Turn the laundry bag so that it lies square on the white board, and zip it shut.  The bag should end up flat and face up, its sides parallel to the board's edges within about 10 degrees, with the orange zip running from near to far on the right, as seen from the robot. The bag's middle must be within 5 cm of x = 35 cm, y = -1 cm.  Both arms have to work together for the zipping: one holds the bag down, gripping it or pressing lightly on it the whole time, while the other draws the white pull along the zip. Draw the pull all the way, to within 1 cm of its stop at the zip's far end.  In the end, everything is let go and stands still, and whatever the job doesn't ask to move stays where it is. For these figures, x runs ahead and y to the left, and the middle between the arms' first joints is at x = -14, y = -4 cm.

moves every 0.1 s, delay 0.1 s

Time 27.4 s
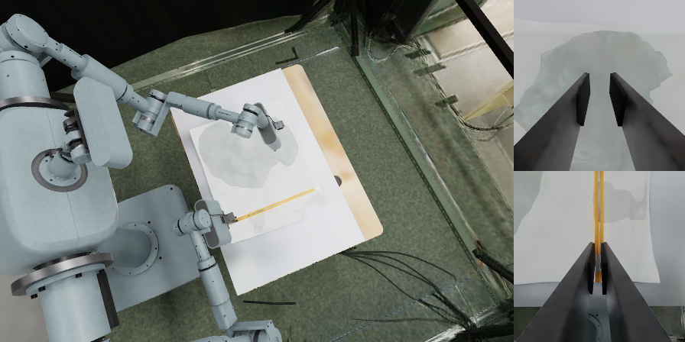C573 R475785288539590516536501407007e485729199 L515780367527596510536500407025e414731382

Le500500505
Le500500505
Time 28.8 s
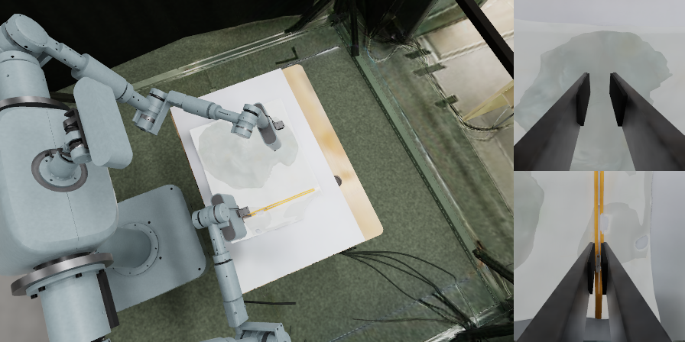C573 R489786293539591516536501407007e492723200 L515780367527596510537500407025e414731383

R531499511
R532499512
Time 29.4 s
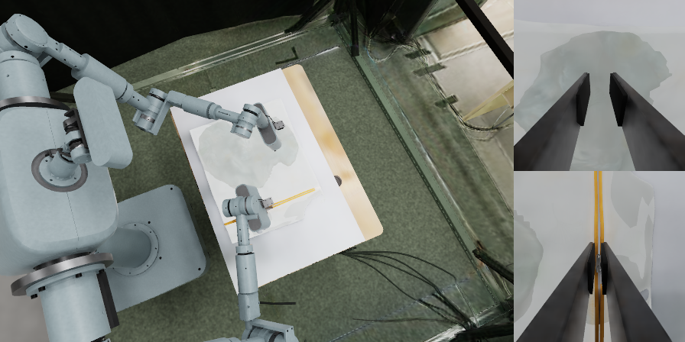C573 R508786300539591516536501407007e496718203 L515780367527596510537500407025e414731383

R531499512
R531499512
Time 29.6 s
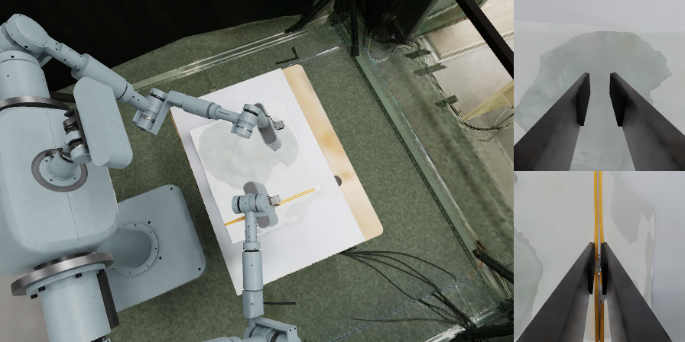C573 R516786303539591516536501407007e498716205 L515780367527596510536500407025e414731383

R531499512
R532499512 L500501500
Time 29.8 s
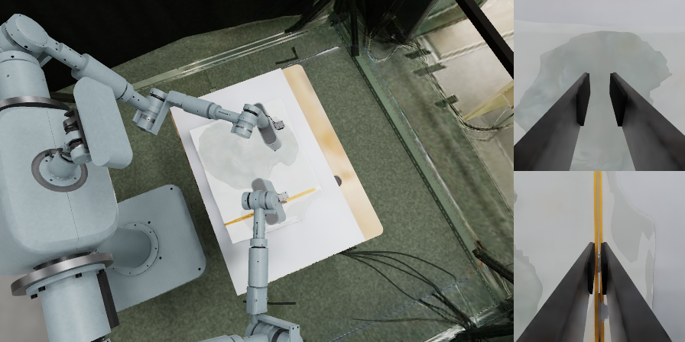C573 R522786306539591516536501407007e499715207 L515780367527596510536500407025e414731383

R532499512
R531499512
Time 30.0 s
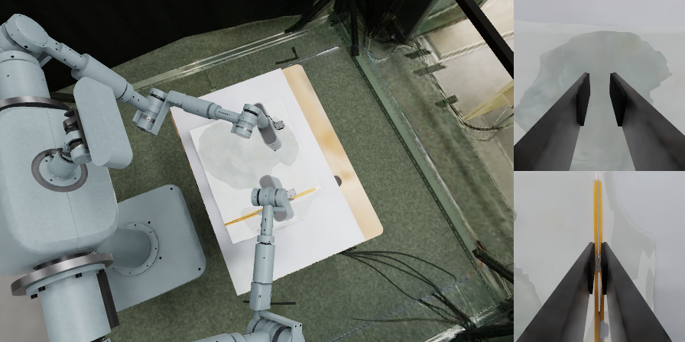C573 R529786309539591516536501407007e500713209 L515780367527596510536500407025e414731383

R531498512
R531498512
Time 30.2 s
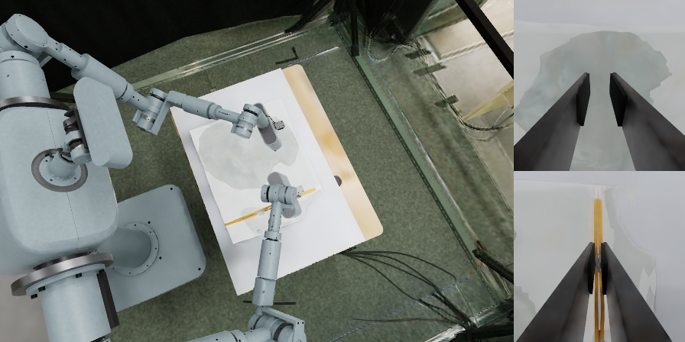C573 R536786311539591516536501407007e501712212 L515780367527596510536500407025e414731383

R531499511
R528499511
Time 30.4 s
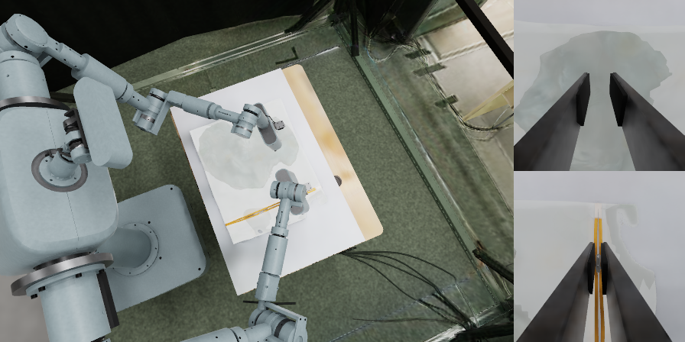C573 R541786313539591516537501407007e501711214 L515780367527596510537500407025e414731383

R527499511
R521498509
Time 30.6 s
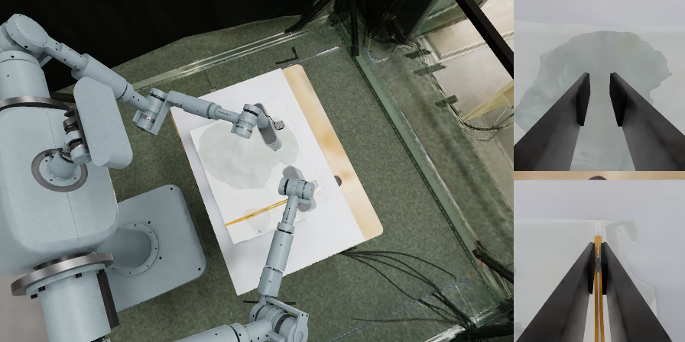C573 R547786315539591516537501407007e502709217 L515780367527596510537500407025e414731383

R516498506
R512499505
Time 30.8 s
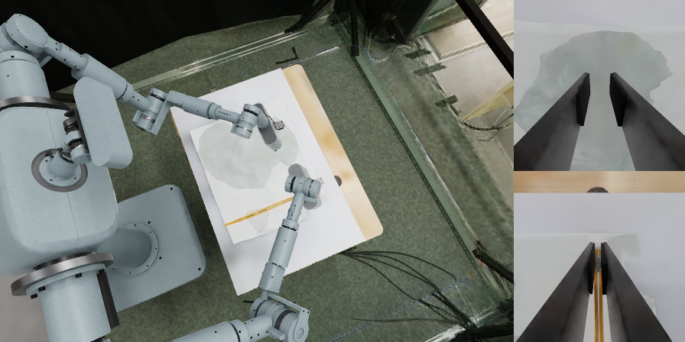C573 R552786317539591516537500407007e502708220 L515780367527596510537500407025e414731383

R510499504
R508499503
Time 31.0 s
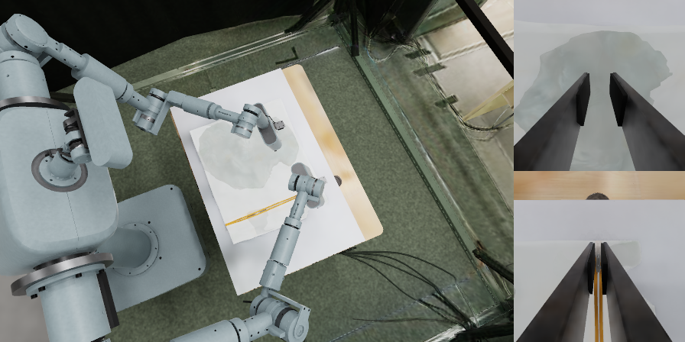C573 R555786318539591516537500407007e502707222 L515780367527596510537499407025e414731383

R507499503
R504499501
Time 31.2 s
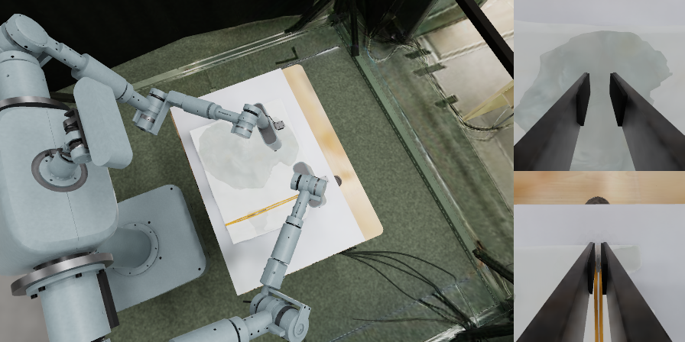C573 R556786319539591516537500407007e502706223 L515780367527596510537499407025e414731383

hold
hold
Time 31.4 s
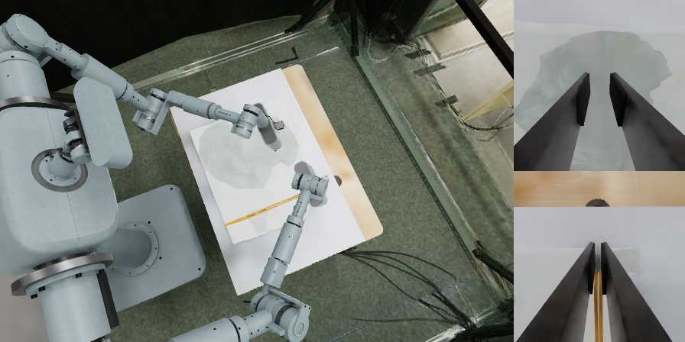C573 R557786319539591516537500407007e502706223 L515780367527596510537499407025e414731383

hold
R501499501500500500514
R501499501500500500510
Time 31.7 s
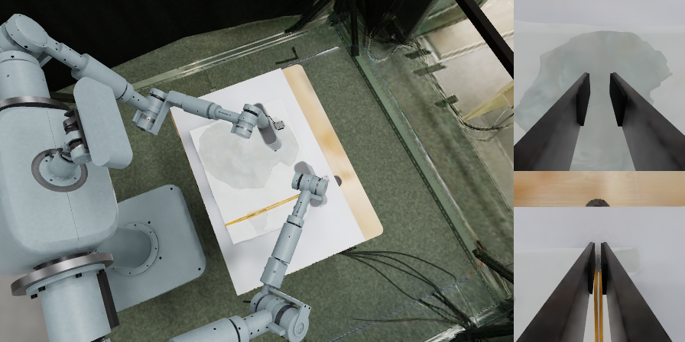C573 R557786319539591516536501407011e502706223 L515780367527596510537499407025e414731383

R501495500 L500495500
R500493500 L500490500
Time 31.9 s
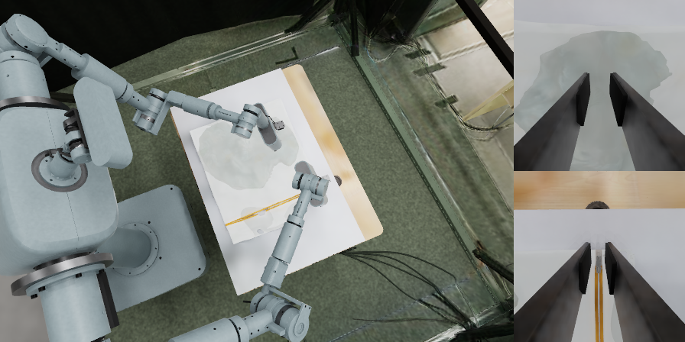C573 R557785319539591516536501407017e502706224 L515780367527596510537500407025e414731383

R499483500500500500507 L498479502
R498475498500500500507 L496471504
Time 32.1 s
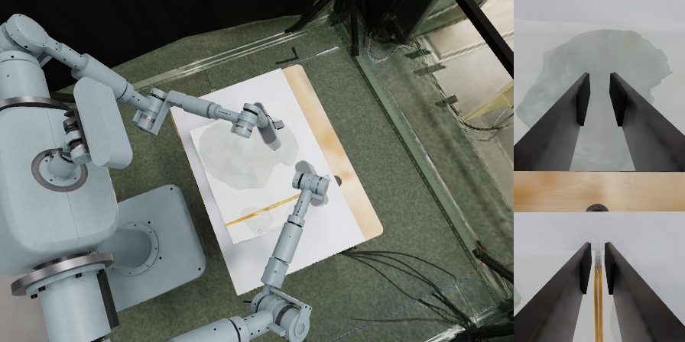C573 R557783319539591515536500407019e503705223 L514778368526596511537500407025e414730383

R490470493 L485469511
R482469488 L473471518
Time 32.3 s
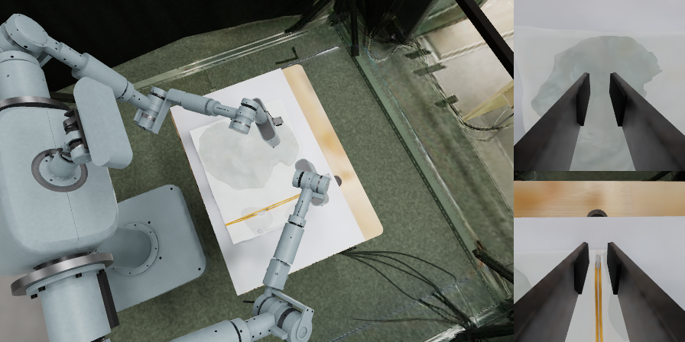C573 R556777318539591515536501407024e504703221 L512771369526596511537500407025e415730384

R481474487 L472478520
R483481488 L476482517
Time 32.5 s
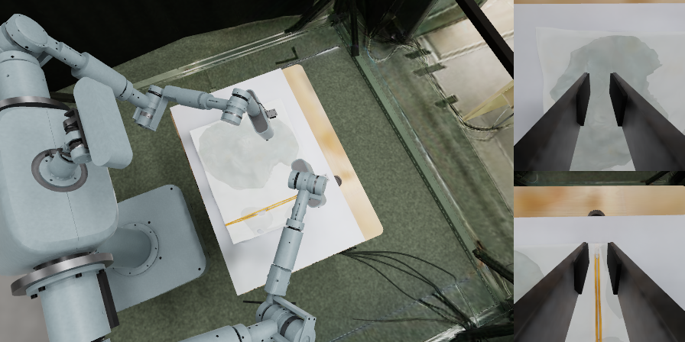C573 R552770316539591516536501407024e506702218 L506765373527596511537500407025e412732387

R487487491 L484489511
R493493495 L491493507
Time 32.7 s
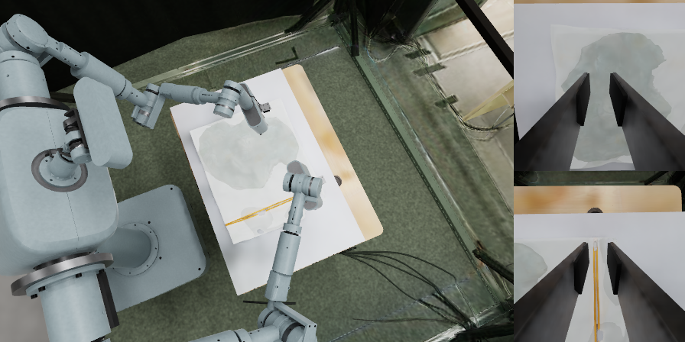C573 R549767314539591516536501407024e507702215 L502762376527596511537500407025e410733389

R497497498 L496497503
hold
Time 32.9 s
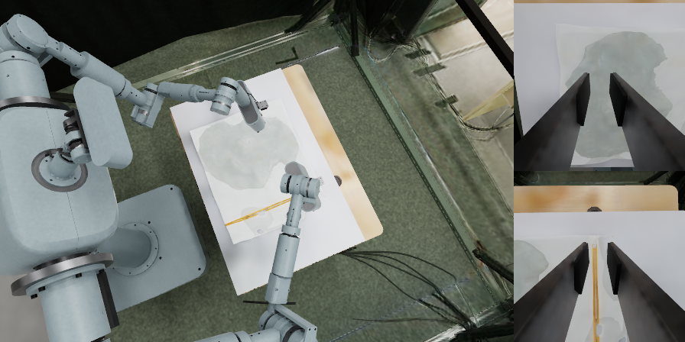C573 R547766312539591516536501407024e507702214 L500761377527596511537500407025e409733390

hold
hold
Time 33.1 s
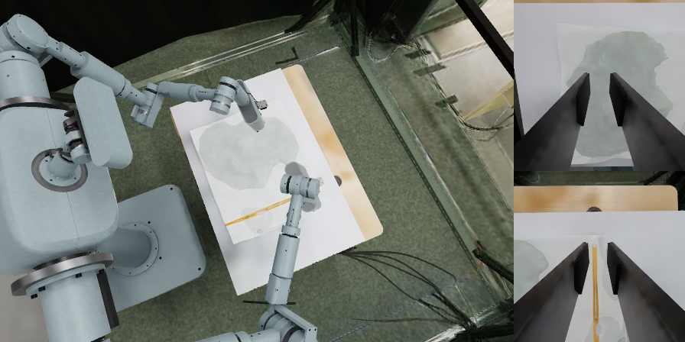C573 R547765312539591516536501407024e507702213 L500761377527596511537500407025e409733390

hold
hold
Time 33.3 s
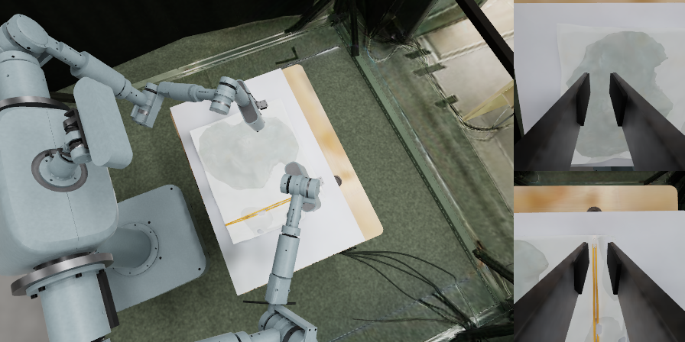C573 R547765312539591516536501407024e507702213 L500761377527596511537500407025e409733390

hold
hold
